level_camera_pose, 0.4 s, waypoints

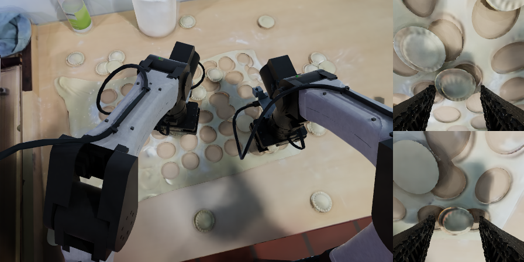R 179 681 255, 0 100 1, 96 0 29, 63. L -50 680 290, 0 100 4, 99 0 -13, 63. Camera 696, 0 92 38, 100 0 0
R545670314500600501596500529063 L488670323500600504599500487063

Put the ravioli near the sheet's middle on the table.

R545671312500600499596500529044 L488671323500600504599500487048
